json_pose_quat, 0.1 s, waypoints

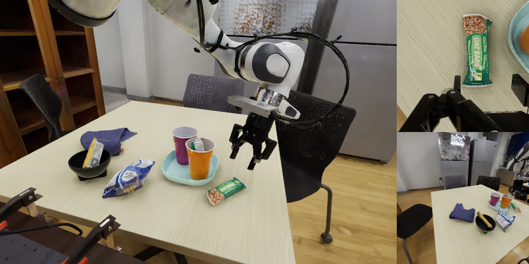R 552 -301 89, -35 23 -91, 55 84 0, 66. Camera 6 -339 436, 86 28 -43, 32 -95 4
{"arm": {"position": [0.552, -0.301, 0.089], "rotation": [0.206, -0.279, -0.936, -0.062], "gripper": 0.066}}

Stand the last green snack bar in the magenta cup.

{"arm": {"position": [0.551, -0.301, 0.059], "rotation": [0.209, -0.282, -0.934, -0.065], "gripper": 0.067}}
